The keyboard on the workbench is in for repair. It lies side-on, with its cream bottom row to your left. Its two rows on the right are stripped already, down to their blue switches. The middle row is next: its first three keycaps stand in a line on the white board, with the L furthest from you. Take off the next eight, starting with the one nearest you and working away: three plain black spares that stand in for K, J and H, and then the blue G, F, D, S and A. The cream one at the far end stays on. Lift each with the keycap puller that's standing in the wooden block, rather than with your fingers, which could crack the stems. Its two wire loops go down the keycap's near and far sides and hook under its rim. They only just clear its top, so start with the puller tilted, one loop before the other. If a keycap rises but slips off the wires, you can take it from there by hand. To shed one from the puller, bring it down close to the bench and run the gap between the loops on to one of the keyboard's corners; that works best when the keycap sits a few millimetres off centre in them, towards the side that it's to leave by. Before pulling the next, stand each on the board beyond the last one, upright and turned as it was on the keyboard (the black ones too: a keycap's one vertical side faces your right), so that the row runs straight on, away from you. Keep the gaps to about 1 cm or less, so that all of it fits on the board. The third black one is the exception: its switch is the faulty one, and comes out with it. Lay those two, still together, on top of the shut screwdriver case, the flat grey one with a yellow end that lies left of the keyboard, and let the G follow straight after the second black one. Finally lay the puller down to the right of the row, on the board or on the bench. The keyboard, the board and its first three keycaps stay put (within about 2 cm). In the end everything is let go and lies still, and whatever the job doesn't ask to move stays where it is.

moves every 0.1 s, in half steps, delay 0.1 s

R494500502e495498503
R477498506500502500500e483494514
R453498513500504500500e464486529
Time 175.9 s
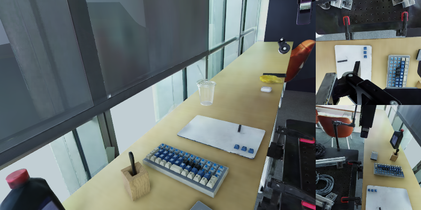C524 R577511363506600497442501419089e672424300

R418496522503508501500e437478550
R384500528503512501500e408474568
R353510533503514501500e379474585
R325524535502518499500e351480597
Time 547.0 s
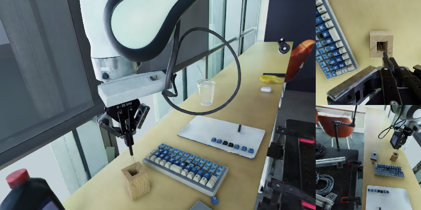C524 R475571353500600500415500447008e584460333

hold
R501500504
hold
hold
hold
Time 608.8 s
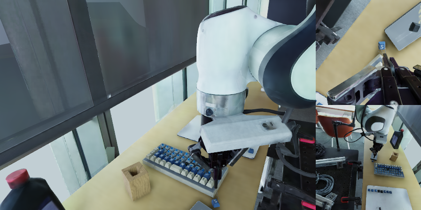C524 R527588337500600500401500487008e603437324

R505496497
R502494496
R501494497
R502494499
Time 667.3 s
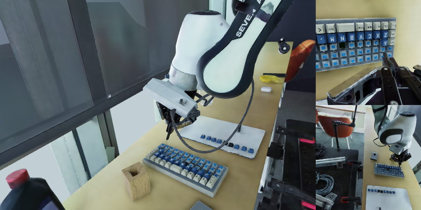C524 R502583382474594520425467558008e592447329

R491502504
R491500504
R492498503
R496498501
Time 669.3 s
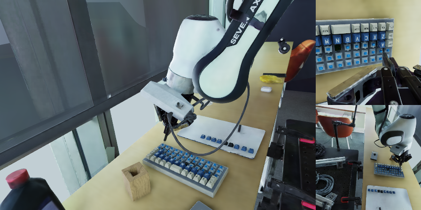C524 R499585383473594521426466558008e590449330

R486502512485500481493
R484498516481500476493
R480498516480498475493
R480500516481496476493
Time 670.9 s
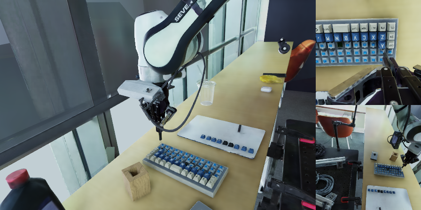C524 R494585387500600500421500562008e585460338

hold
hold
hold
hold
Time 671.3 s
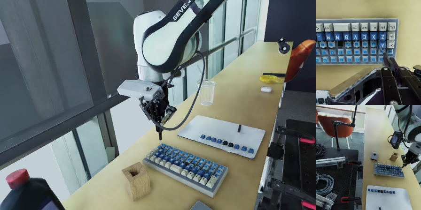C524 R494585388500600499421501561008e585461339

hold
R500494500
R498490501
R498490501
R500492500
R501494502
R503496501
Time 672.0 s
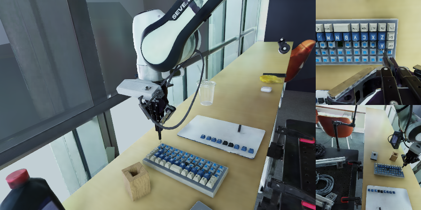C524 R493584388500600499421501561008e585461339

R503496501
R503496501
R503496501
R503496501
R503496501
R503496501
R503496501
R503496501
R503496501
R503496501
R503496501
R503496501
R503498501
R503498501
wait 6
R502496499
R501492497
R499486498
R499482498
R501478497
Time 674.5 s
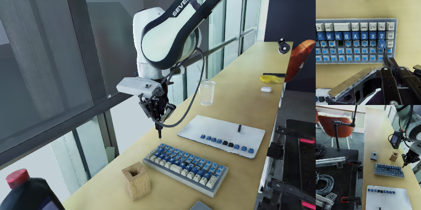C524 R493582388500600499421500561008e585460339

R501478494
R501476494
R501472494
R502480496
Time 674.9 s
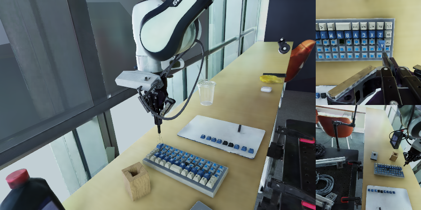C524 R493578388500600499421500561008e587458338

R502490496
R502502496
R502508496
R502512496
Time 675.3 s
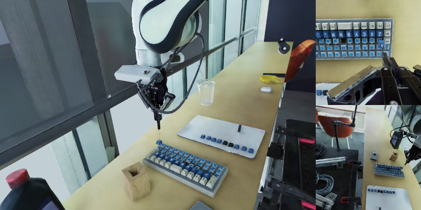C524 R493575388500600499421501562008e588456338

R499510496
R497506499
R497504502
R496504505
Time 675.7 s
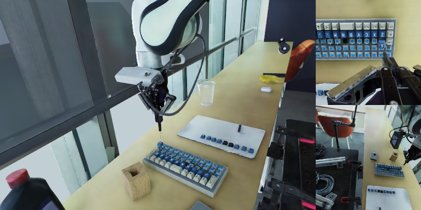C524 R494575387501600499421501561008e587456338

R496504505
R495504503
R495504503
R494504502
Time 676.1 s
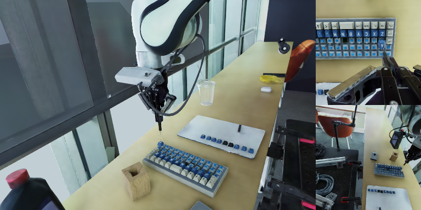C524 R494575387501600499421501561008e587456337

R494504502
R494502502
R492500503
R493500505
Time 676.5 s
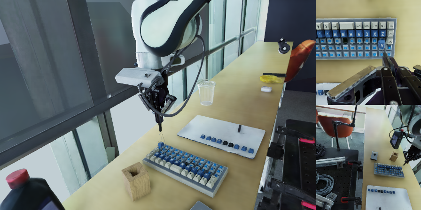C524 R494576387501600499421501561008e587456337

R495500503
R495500503
R497500502
hold
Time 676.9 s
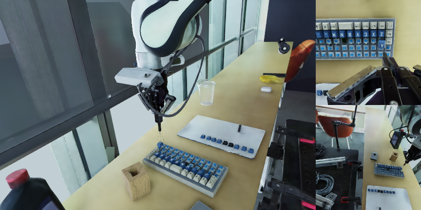C524 R494576388500600500421501561008e587456337

hold
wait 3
R511500485500494500493
R520500469500486500493
R538500445500476500493
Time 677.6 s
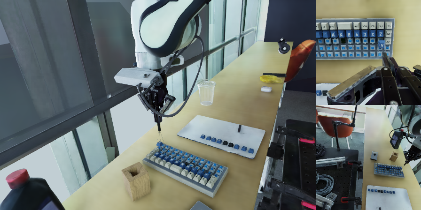C524 R493576388500600500421500561008e587456337

R553498422498466501493
R566492412498464501493
R575484405497462502493
R582480403496460501493
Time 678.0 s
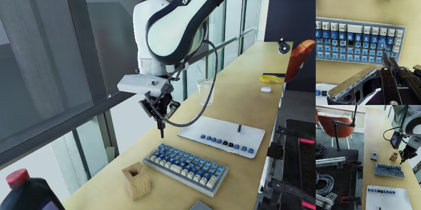C524 R496578380501600501413500550008e589453334

R586478403496460501493
R588478401498458501493
R588480401498458501493
R588482401498458501493
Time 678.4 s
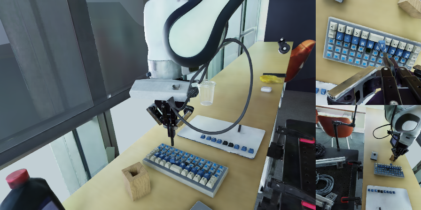C524 R504578368501600501406500534008e594446331

R589482403498458501493
R588482406498458501493
R587482407497458502493
R587484407497458502493
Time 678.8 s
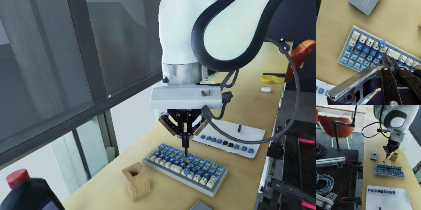C524 R512578355501600501401501515008e600439327

R586484410498458501493
R582486415498458501493
R566486438499468503493
R553502457499478503493
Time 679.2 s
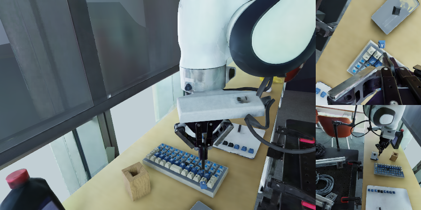C524 R522578341501600500400501495008e605435323

R542518476499484503493
R535528484498488501493
R530528487498488501493
R522528490498490501493
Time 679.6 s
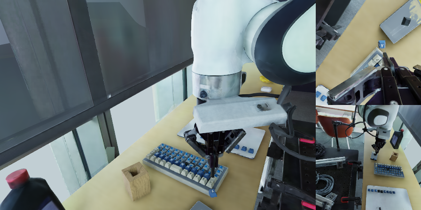C524 R525580339500600500400500491008e606434323

R516526491498492501493
R513524494
R511522495
R511520495
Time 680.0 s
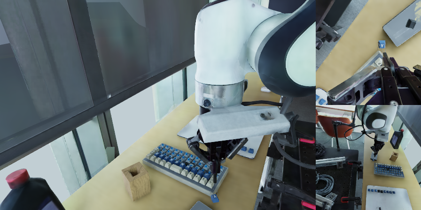C524 R526584338500600500401500489008e604435323

R511520495
R509516496
R509510496
R508506494
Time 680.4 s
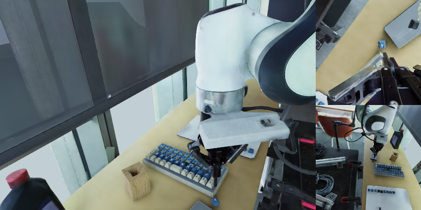C524 R526587338500600500401500489008e603436323

R507502495
R507500495
R507498495
R507498495
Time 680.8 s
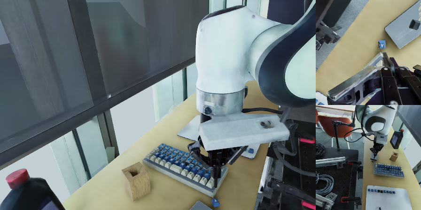C524 R526588338500600500401500489008e602437323

R507500495
R508500497
R509498499
R507498500
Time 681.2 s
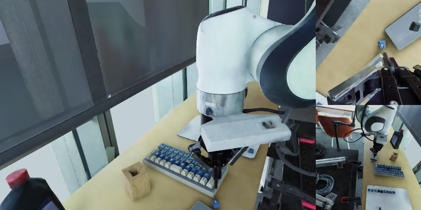C524 R527588338500600500401500487008e602437323

R504496499
R502494499
R501494497
R501494497
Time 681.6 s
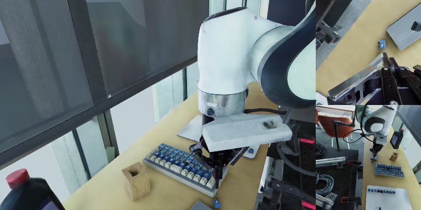C524 R527588338500600500401500487008e603437324

R502494499
R502496499
hold
hold
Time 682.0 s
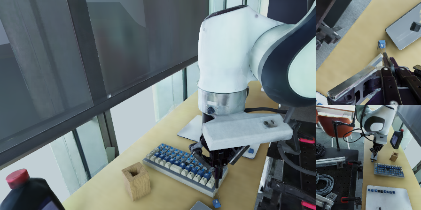C524 R527588338500600499401500487008e603436324

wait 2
R500504507
R501506512
R501506512
R499506516
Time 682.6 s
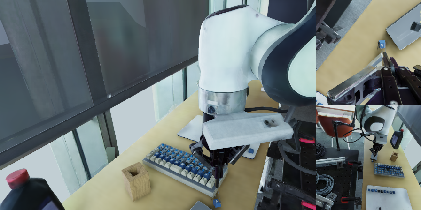C524 R527587338500600499401500487008e603436324

R499508516
R497508514
R498508511
R496508508
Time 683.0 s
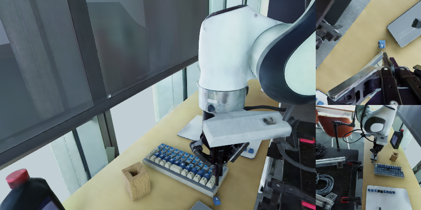C524 R528587340500600499401500487008e603436324

R496508505
R496508505
R496508505
R496508505
R496508505
R495506503
R493504505
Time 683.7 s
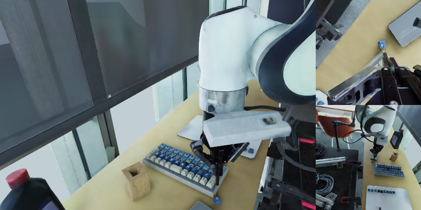C524 R528588340500600499401500487008e603436325

R492502503
R492500503
R494500502
hold
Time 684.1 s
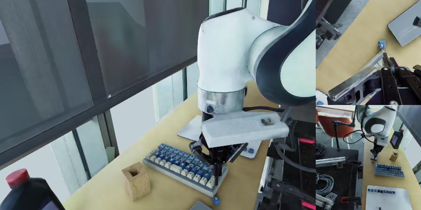C524 R527588340500600499401500487008e602437325

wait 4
R499500503
R497502507
R496502512
R497502517
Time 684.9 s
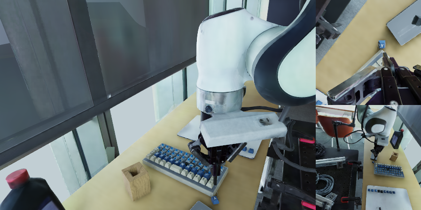C524 R527588341500600499401500487008e602437325

R499502513
R500502507
hold
hold
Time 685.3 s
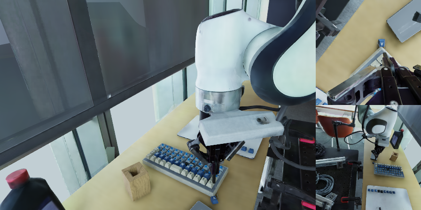C524 R527589343500600500401500487008e602438325

hold
R499484503
R499468503
R498444501
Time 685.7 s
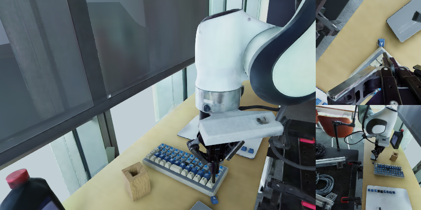C524 R526589343500600500401499487008e602437325

R500422500
R476416504499492498493
R455418509499484498493
R446432510501480497493
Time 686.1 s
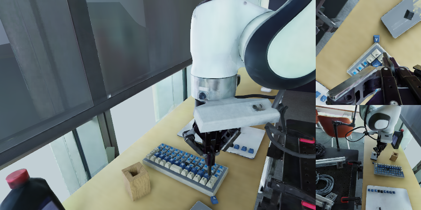C524 R522579344499600500401499484008e605435325

R435450511501476497493
R427462511501474497493
R420470514499472496493
R439486513501478494493
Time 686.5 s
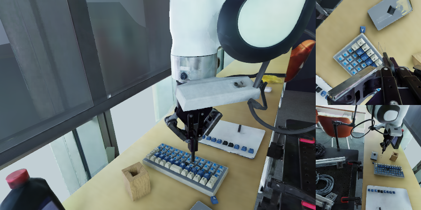C524 R511571346498600499404498472008e604436325

R434488514501478494493
R428488515501476494493
R416482516502472496493
R434486514502478496493
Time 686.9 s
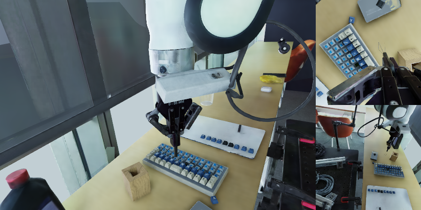C524 R501568348498600499408498461008e600439327

R431488516502480496493
R426490516503480493493
R420488518503480493493
R419496516504484495493
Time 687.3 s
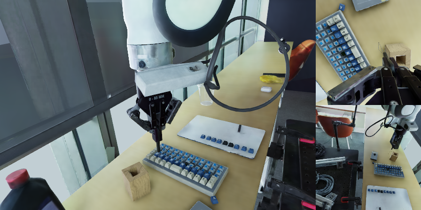C524 R490566350498600499412498452008e595445328

R428504515502490496493
R439512513502494496493
R450512512502496496493
R462510509502496496493
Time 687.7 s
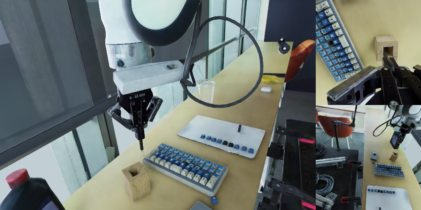C524 R481566352498600499414498449008e589451330

R473512506
R481512504
R485514503
R488514503
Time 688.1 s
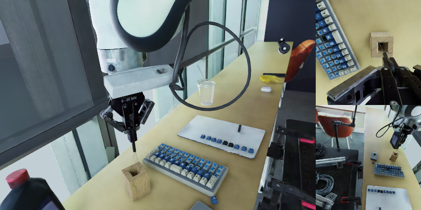C524 R477568353498600498414497448008e586455330

R489514502504500495493
R489514502504500495493
R494508502
R497504499
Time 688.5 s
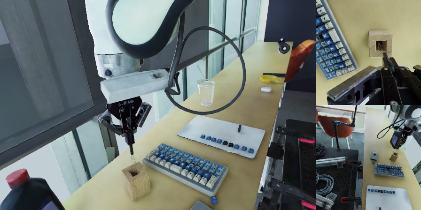C524 R475570353498600498415498448008e584458331

hold
hold
R503498498
R503498498
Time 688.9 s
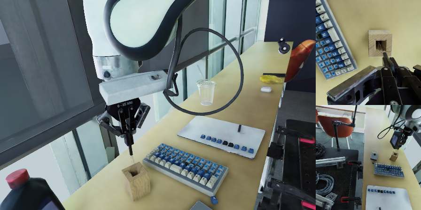C524 R475571353499600499415498447008e584459331

hold
hold
hold
hold
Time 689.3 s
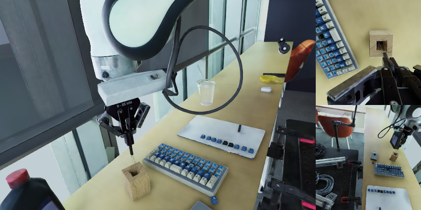C524 R475570353500600500415500448008e584459331

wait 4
R498502501
R495504503
R495508503
R497512502
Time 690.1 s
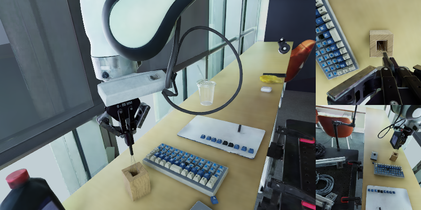C524 R475571353500600500414500448008e583459331

R498516501
R497520499
R497518499
R496518501
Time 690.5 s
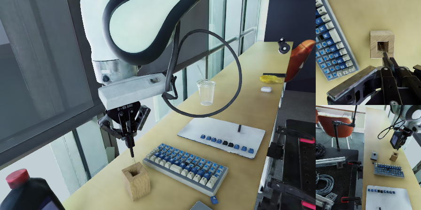C524 R475573353501600500414501448008e583460331

R496520501
R496518501
R494520499
R494522499
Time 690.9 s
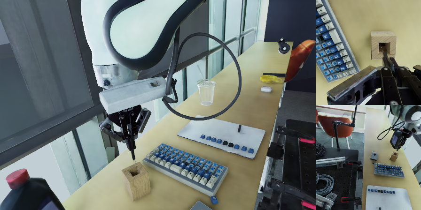C524 R476575354502600500414501448008e582461331

R493522500
R493524500
R493524500
R492522498
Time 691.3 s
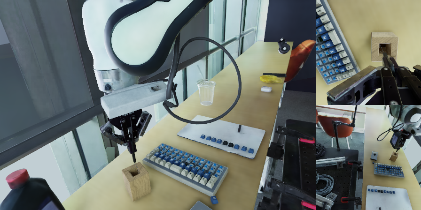C524 R476578354502600500414502448008e582463332

R492522498
R493522500
R493520500
R493522500
